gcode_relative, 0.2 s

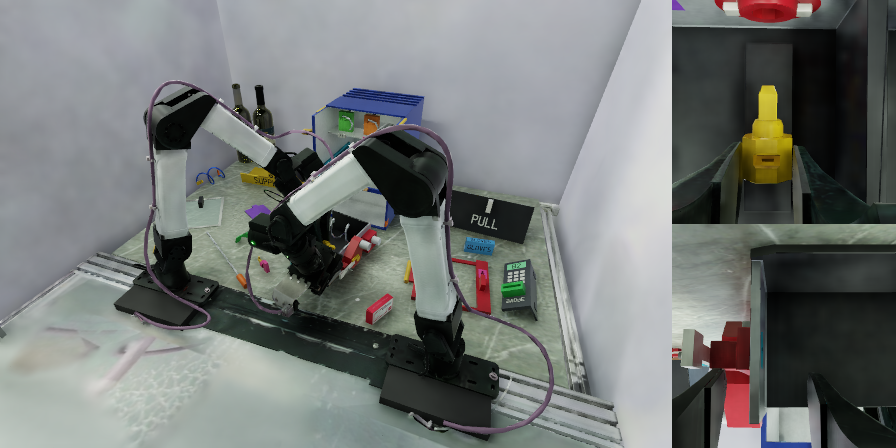R 152 -25 58, 49 -10 -87, 22 98 2, 36. L 239 26 48, -19 -75 -64, -97 22 2, 22. Camera -447 -266 627, 77 29 -58, 35 -94 0

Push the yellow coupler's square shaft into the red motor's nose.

T1 G91 G1 X0.0 Y0.0 Z0.0 A0.0 B0.0 C0.0 S36.5
T2 G91 G1 X0.0 Y0.0 Z0.0 A0.0 B0.0 C0.0 S0.0
